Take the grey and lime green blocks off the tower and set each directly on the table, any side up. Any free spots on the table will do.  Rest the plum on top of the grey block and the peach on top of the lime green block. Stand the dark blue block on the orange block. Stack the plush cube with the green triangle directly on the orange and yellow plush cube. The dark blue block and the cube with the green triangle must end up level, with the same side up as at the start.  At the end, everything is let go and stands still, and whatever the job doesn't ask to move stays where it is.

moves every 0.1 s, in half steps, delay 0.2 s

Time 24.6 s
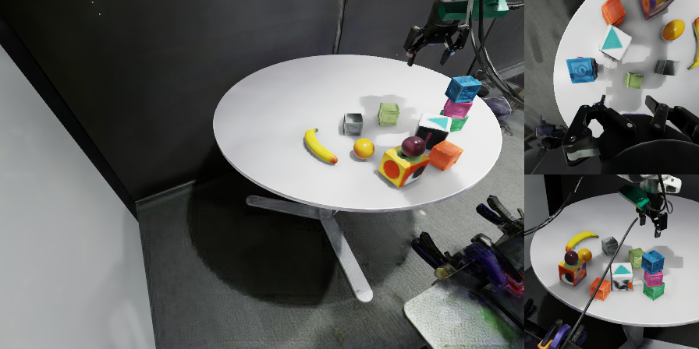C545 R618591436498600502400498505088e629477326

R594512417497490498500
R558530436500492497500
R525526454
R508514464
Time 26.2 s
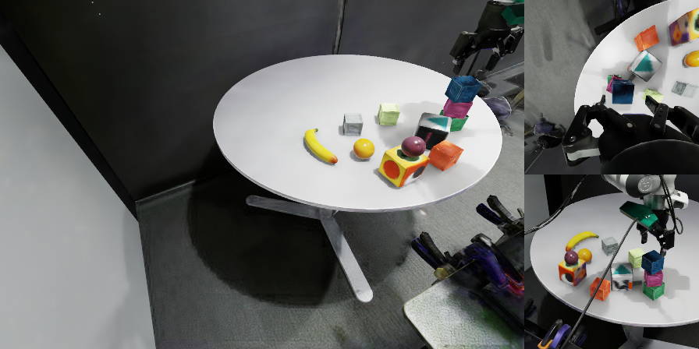C545 R639592421500600500400500496088e636469317

R501502506
R501502506
R501502506
R499502504
R499502504
R499502504
R501502506
R501502506
R501502506
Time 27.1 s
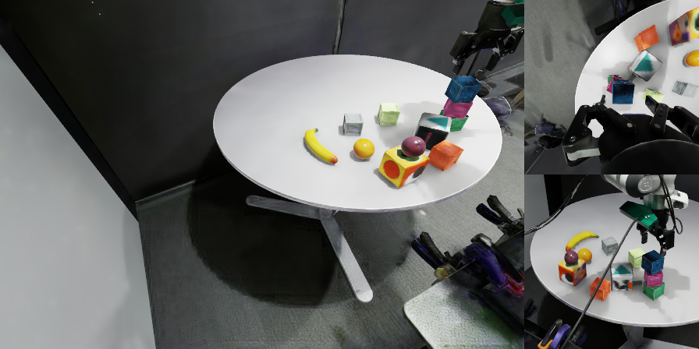C545 R639592421500600500400500496088e636469317

R500502503
hold
hold
hold
hold
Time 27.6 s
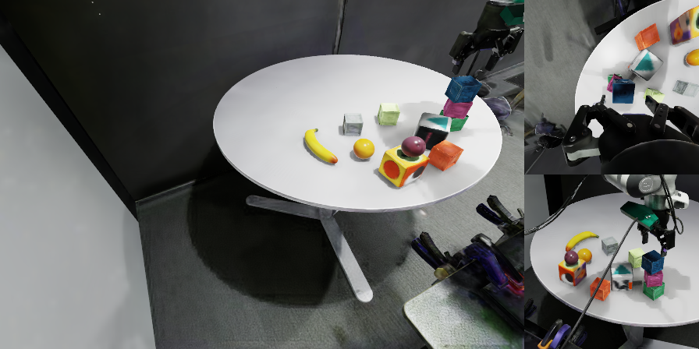C545 R639593422500600500400500496088e636470317

R500514500
R500528500
R500548500
R500562500
R498562499
R497556498
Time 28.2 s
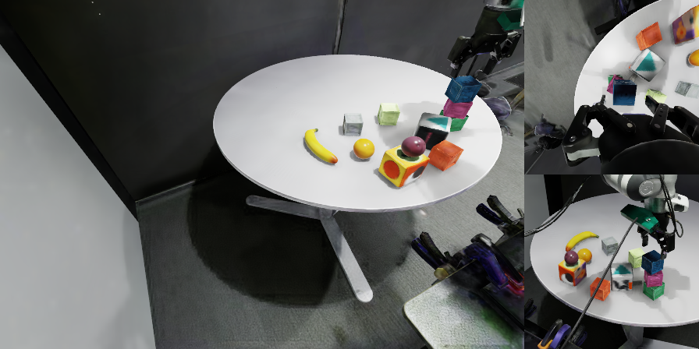C545 R639596422501600499400501496088e635471319

R494534498
R494516498
R492502497
R491498499
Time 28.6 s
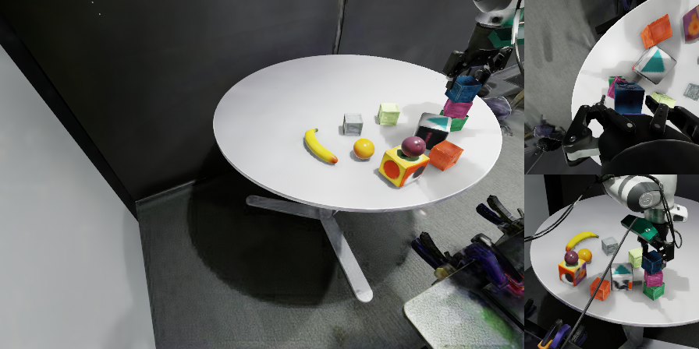C545 R640604422502600499400502496088e635474323

R492496497
R492496497
R492498497
R493498495
R495498494
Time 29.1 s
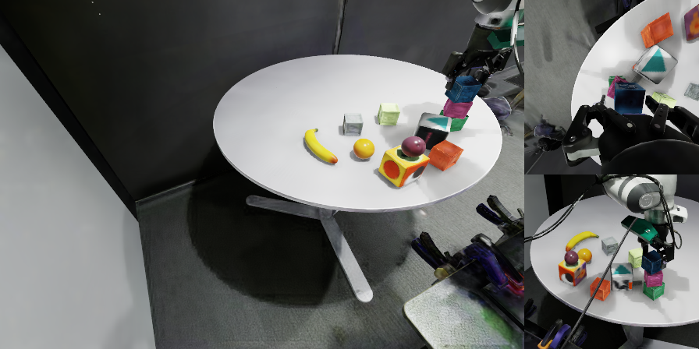C545 R640605423501600499400501496088e635474323

R497498493
R500498493
R502498494
R503496495
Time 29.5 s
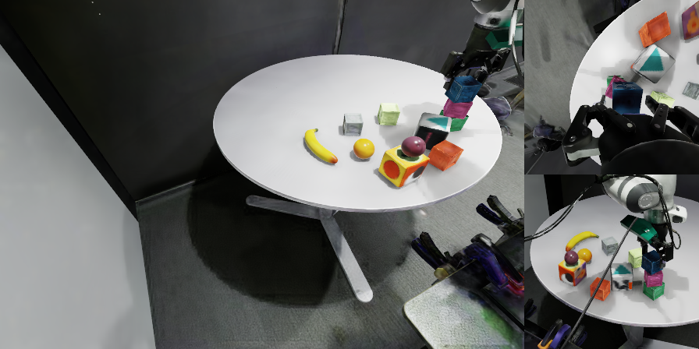C545 R639605423500600500400500497088e635474323

R502496497
R501496498
hold
hold
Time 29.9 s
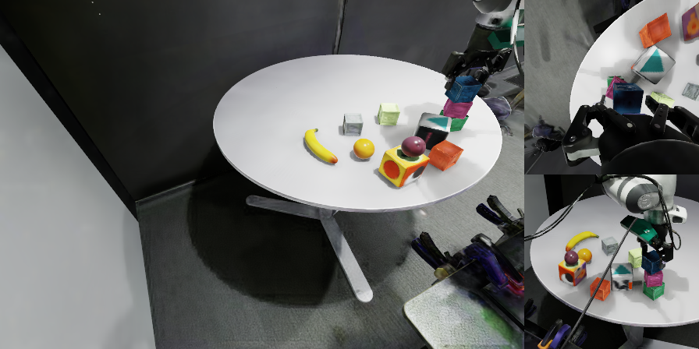C545 R639605422500600500400500496088e635474323

hold
hold
hold
R500500500500500500460
R500500500500500500460
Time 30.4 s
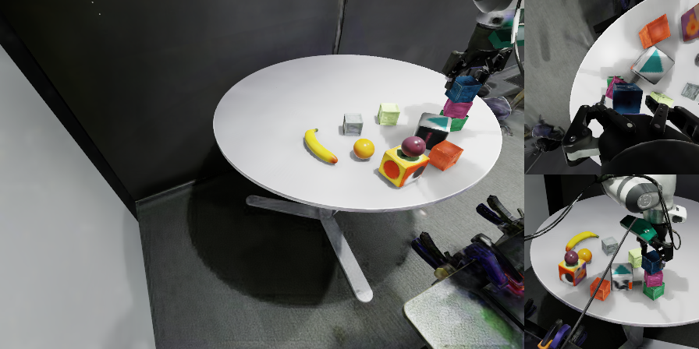C545 R639604422500600500400500496088e635474323

R500500500500500500460
R500500500500500500460
R500500500500500500460
R500500500500500500460
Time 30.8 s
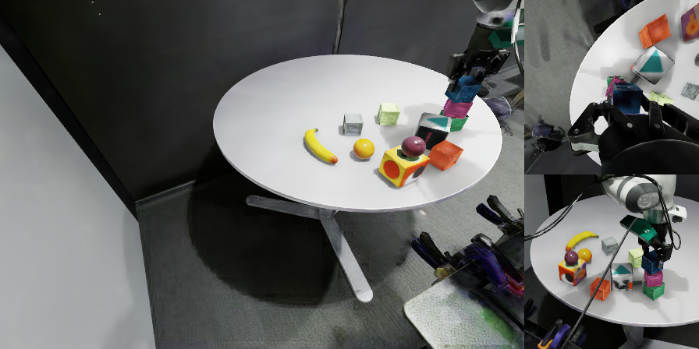C545 R639604422500600500400500496062e635474323

R500500500500500500460
R500498500500500500460
R500480500500500500460
R500460497
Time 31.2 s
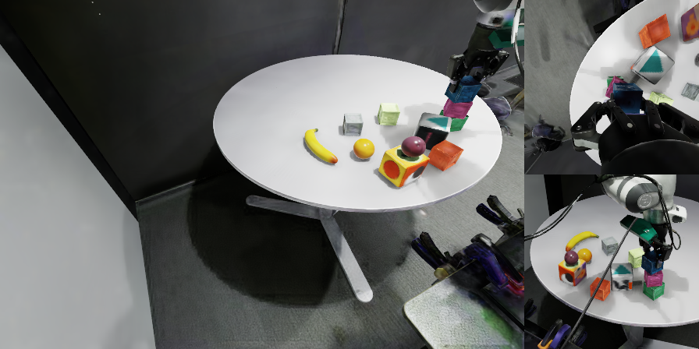C545 R639604422500600500400500496054e635473322

R487442476500496500490
R478430452498492499490
R458442408497480498490
R442456375497468498490
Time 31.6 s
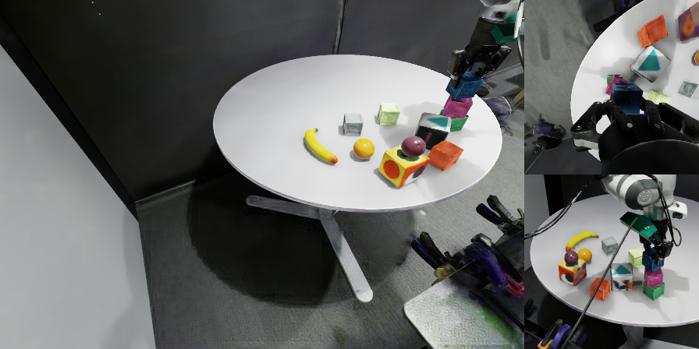C545 R638600422499600501400499496054e635471320

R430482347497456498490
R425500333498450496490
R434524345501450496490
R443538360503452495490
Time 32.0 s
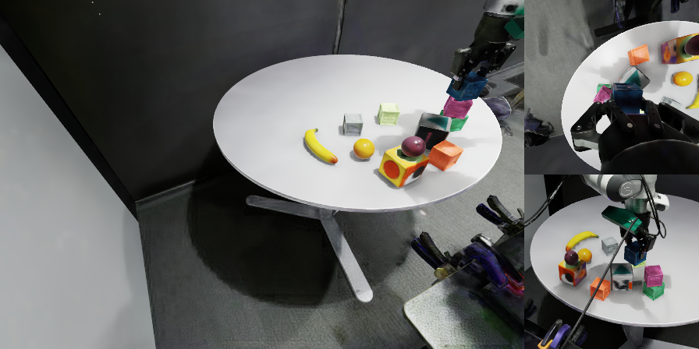C545 R629595406498600499402498480054e635465308

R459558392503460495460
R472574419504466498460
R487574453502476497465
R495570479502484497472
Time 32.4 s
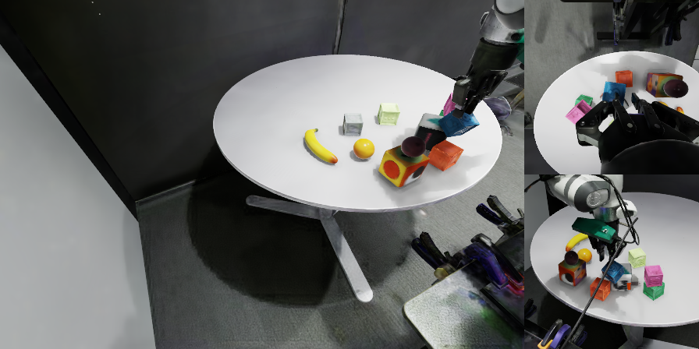C545 R619602386499600499409498458031e634461299

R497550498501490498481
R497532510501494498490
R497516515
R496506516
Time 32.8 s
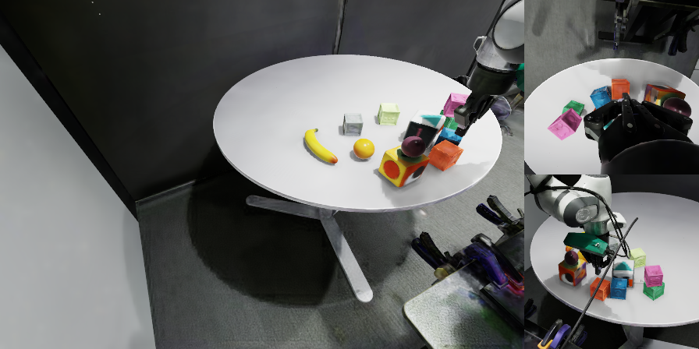C545 R618611380499600499413499451001e633462301

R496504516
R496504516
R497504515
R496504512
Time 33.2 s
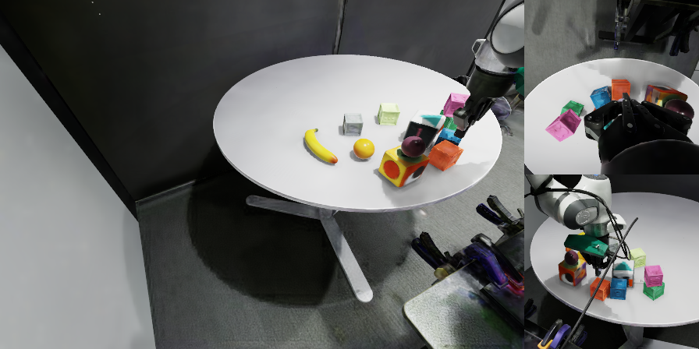C545 R618612380499600500413499451000e633462302

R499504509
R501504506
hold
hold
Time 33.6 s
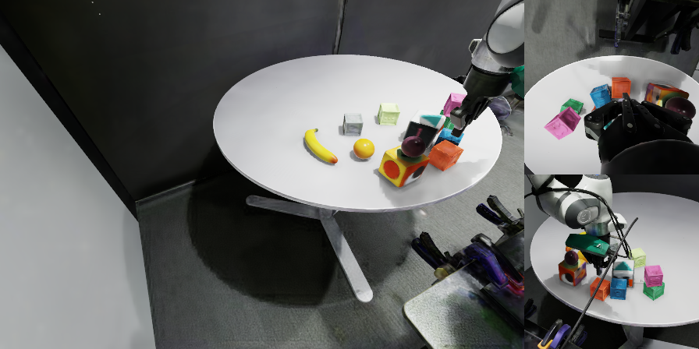C545 R617612382499600500413499450000e633462303

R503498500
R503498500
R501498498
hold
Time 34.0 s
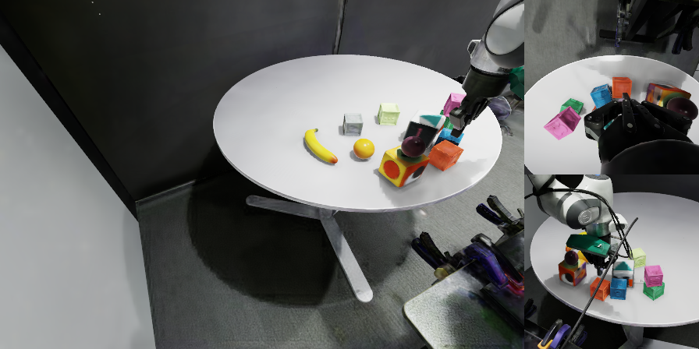C545 R618613382500600500413500450000e632463304

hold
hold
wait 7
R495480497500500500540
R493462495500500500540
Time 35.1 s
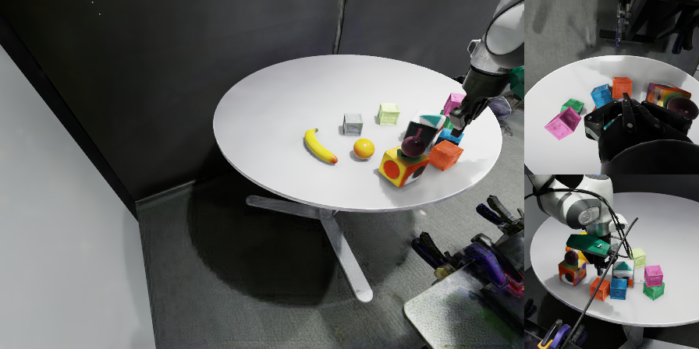C545 R618613382500600500413500450000e632463304

R474438489500500500540
R456418479498500499540
R423412467498500499540
R397412455500500500540
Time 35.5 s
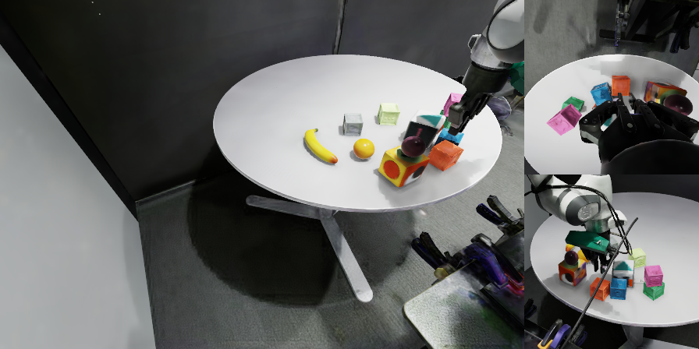C545 R616609382500600500413500450025e633462301

R380428448500500500540
R375444445497500500540
R396474450497500500533
R414500458497500500525
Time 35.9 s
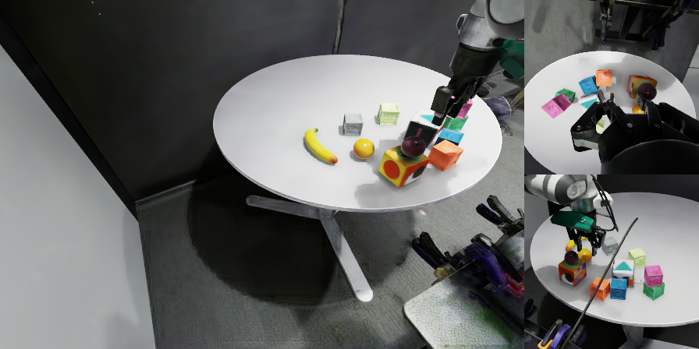C545 R600597378500600501413500450059e632459291

R445524473497500500517
R467542484497502500508
R486540492
R491534499
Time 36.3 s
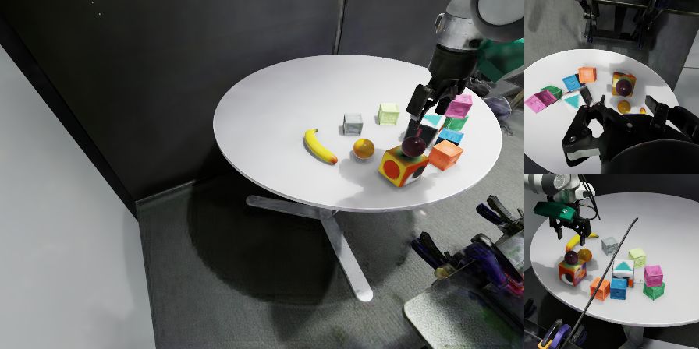C545 R587596372500600501413501450088e631458288

R494522501
R494512501
R494508501
R494506501
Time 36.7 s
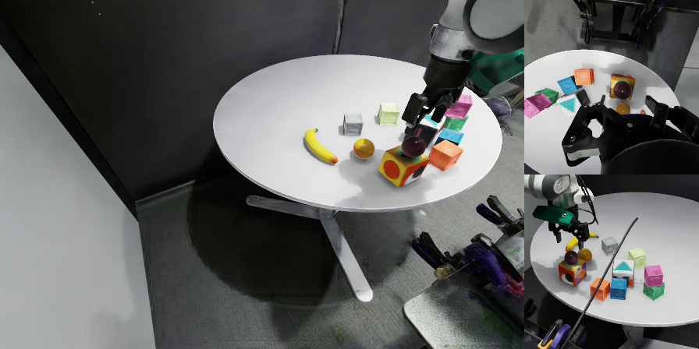C545 R587599371500600500413500451088e629459291

R496508502
R497506500
R499506502
R502502501
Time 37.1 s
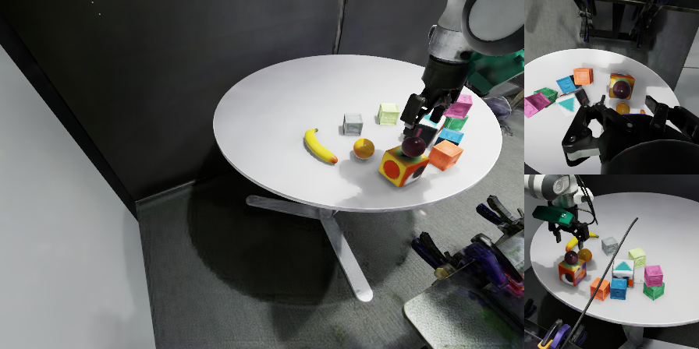C545 R586600371500600500413500451088e629459291

hold
hold
hold
hold
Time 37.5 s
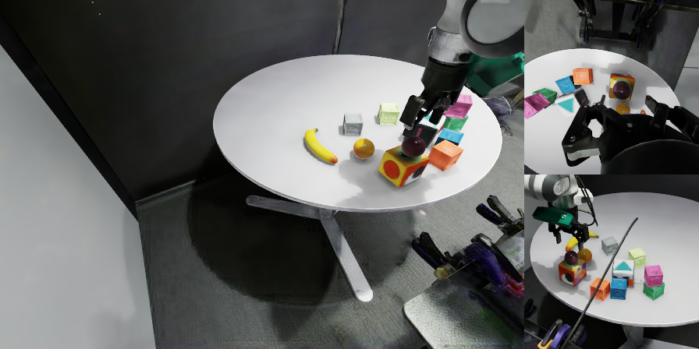C545 R586600371500600500413500451088e629459292

hold
R499510502
R500520500
R500540500
R503554500
R504564498
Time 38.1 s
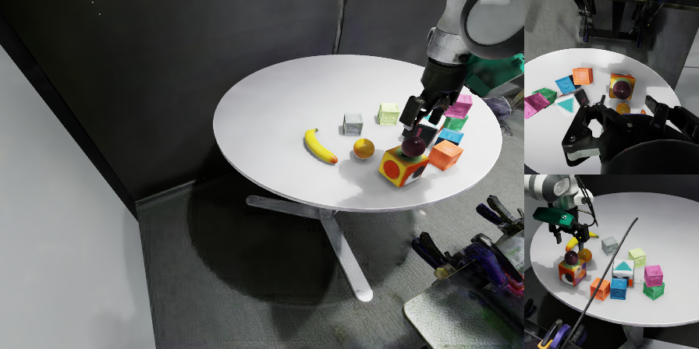C545 R586601371500600500413500451088e628460293

R504568498
R504558498
R506548499
R504530501
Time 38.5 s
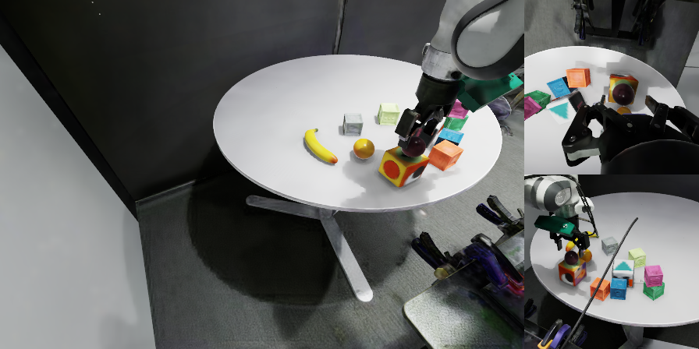C545 R586609371499600500413499451088e626462299

R505516503
R505506503
R505500503
R507500505
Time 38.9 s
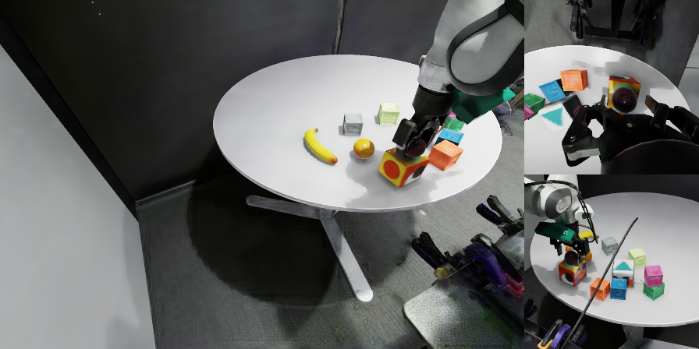C545 R585614370499600500413499451088e625463303

R505500503
R505500503
R505500503
hold
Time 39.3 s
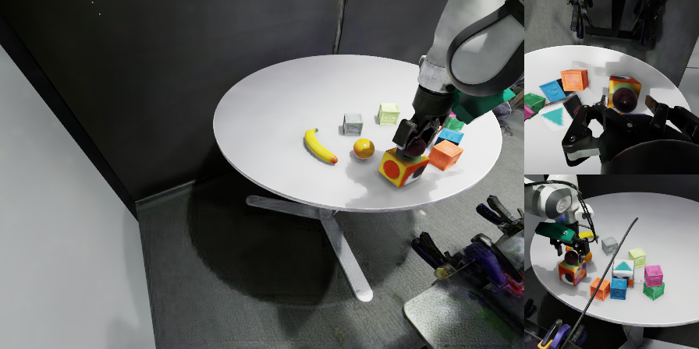C545 R586614371499600500413499451088e625463303

hold
hold
hold
hold
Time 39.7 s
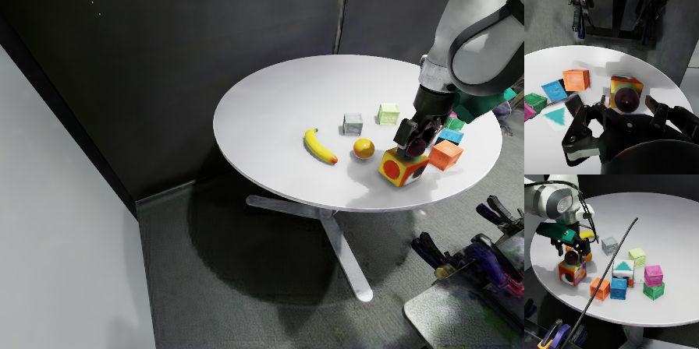C545 R586614371500600500413500451088e625463303

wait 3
R498500499498498499460
R498500499498500499460
R500500500498500499460
R501500498498500499460
R501500498498500499460
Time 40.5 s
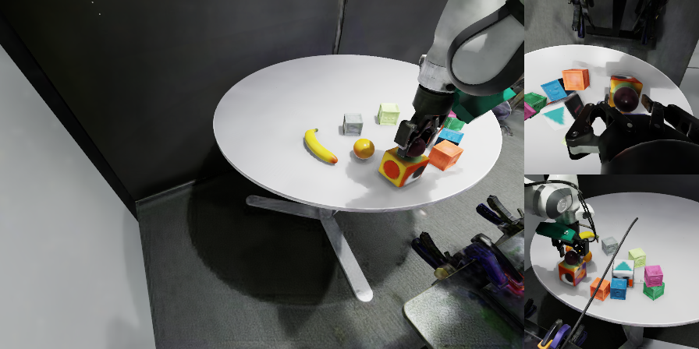C545 R586614371500600500413500450071e624463303

R501500498498500499460
R501500498498500499460
R501500498498500499460
R500480500500500500460
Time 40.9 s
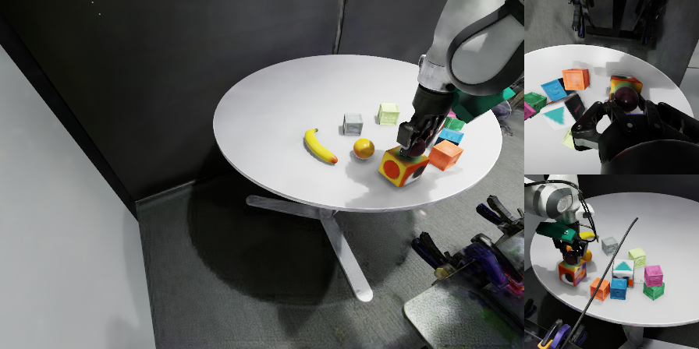C545 R586614371500600500413500450052e624463303

R499460502
R489440529
R480424552
R464430595
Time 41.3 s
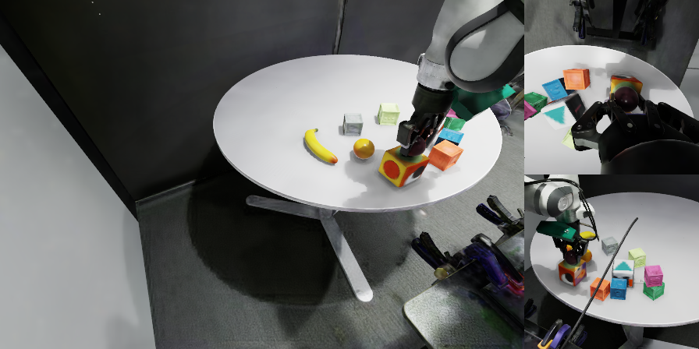C545 R586613372501600499413500450052e625463303

R454444627
R445470652
R438498669
R435526677
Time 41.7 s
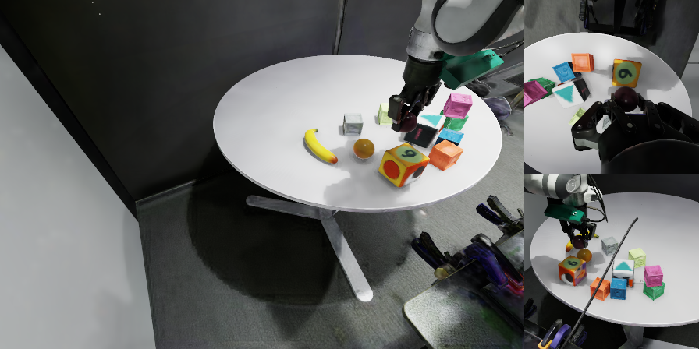C545 R581602385500600501413501451052e624464304

R434544681
R437564667
R443576651
R458580607497494500490
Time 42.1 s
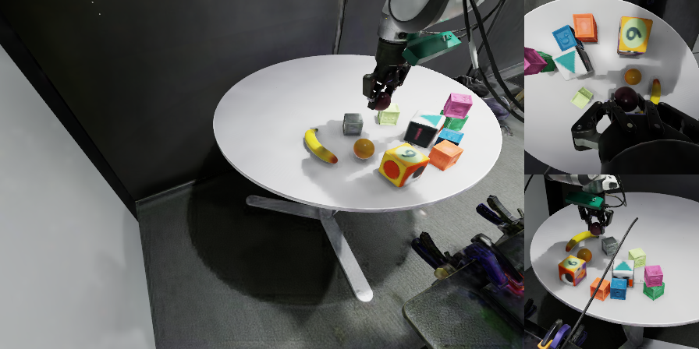C545 R573602408501600501412501452052e619473318

R470578572497494500490
R481552540499494502490
R488526523499494502490
R491504516500494503490
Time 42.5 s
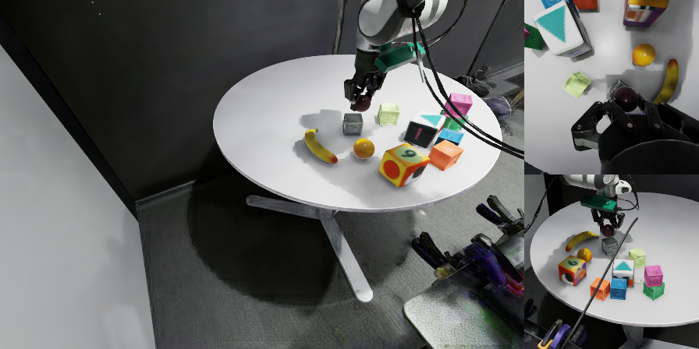C545 R568613423501600500412501453052e614486331

R495494511500494503490
R495494507
R498496503
hold
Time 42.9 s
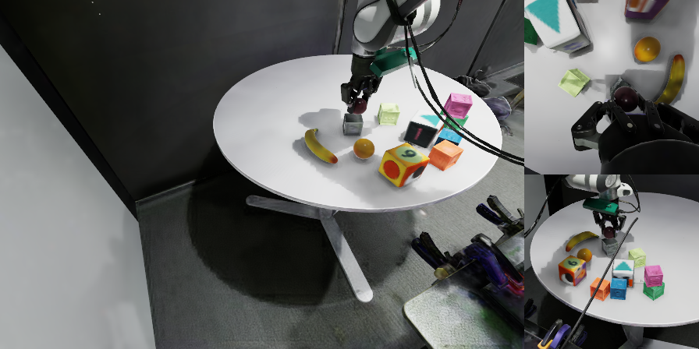C545 R567615425501600500412501452052e613490333

hold
hold
hold
hold
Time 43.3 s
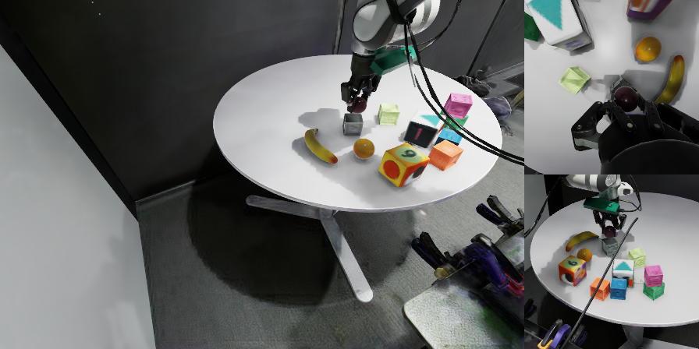C545 R566615425501600500413501450052e613490333

R497508500
R498516503
R498526503
R497532505
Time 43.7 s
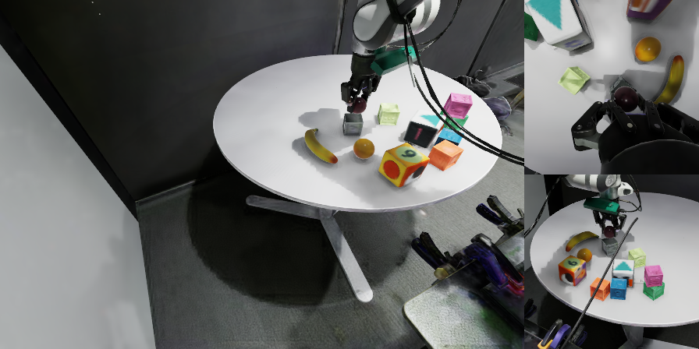C545 R566615425501600500413500450052e613490333

R495530507
R496526509
R496516509
R495510511
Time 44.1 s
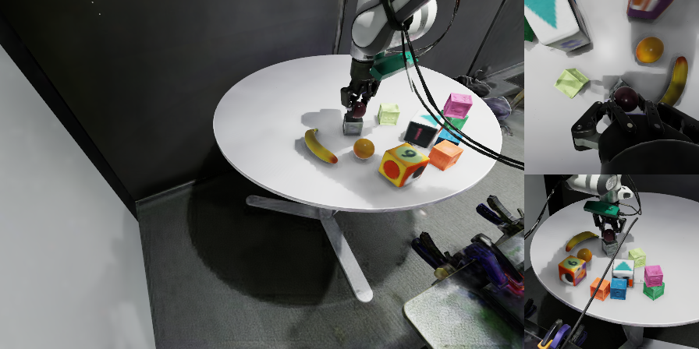C545 R567619424501600498413500450052e612492334

R495504511
R496504509
R496504509
R496504509
R495504507
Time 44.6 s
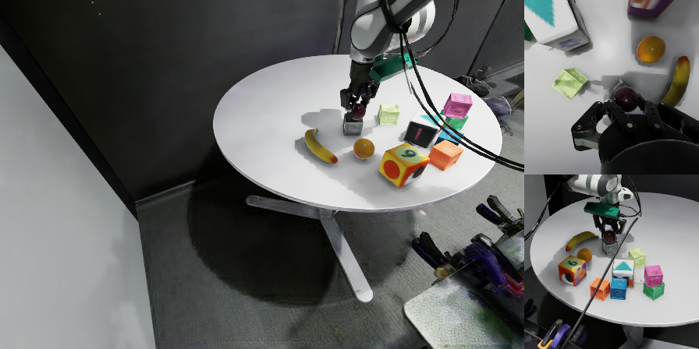C545 R567620425501600498413500450052e612493335

R497504505
R497506505
R497506505
R499504502503500502536
R500504500503500502536
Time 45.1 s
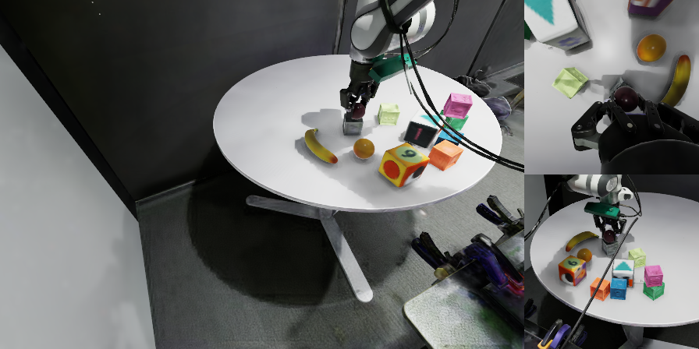C545 R566620425501600499413500450052e612493335

R500502500502500501536
R502502494500500500529
R501478496500500500520
R500456497500500500511
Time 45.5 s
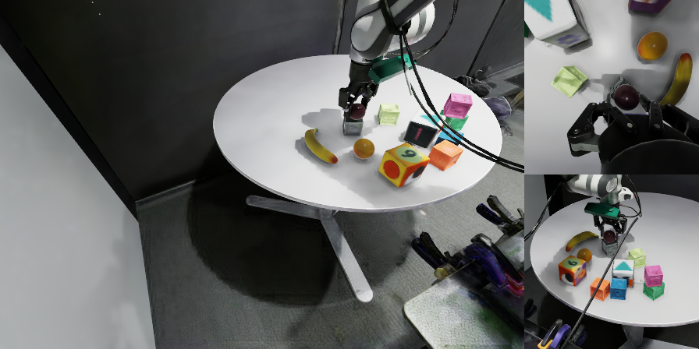C545 R566621426500600500413500450072e612493335

R500426490
R502402477
R505406437
R507422401
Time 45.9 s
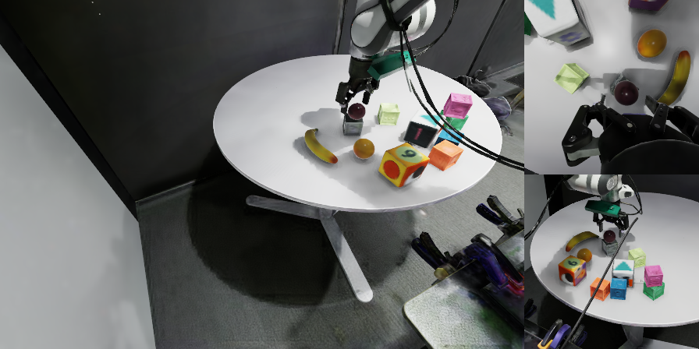C545 R565617428500600501413500450088e612491334

R510460352
R513492317
R515524321
R517544335
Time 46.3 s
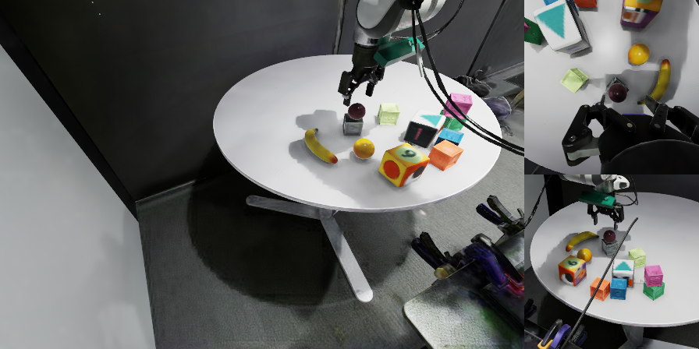C545 R565608419499600500414500449087e614483328

R519550378
R517552414501506498500
R514530449501506498500
R512510469
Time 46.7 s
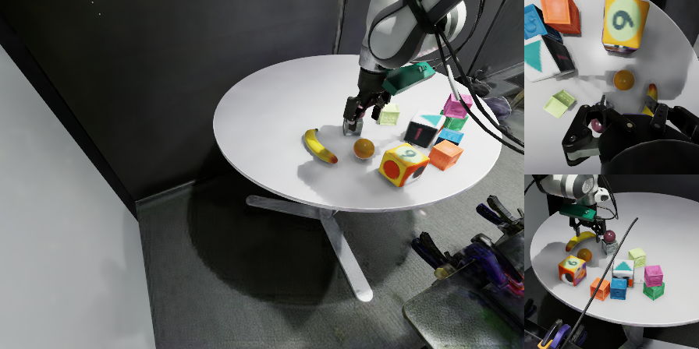C545 R565617400500600499414499448087e614478322

R506498482
R505492486
R505492486
R505492486
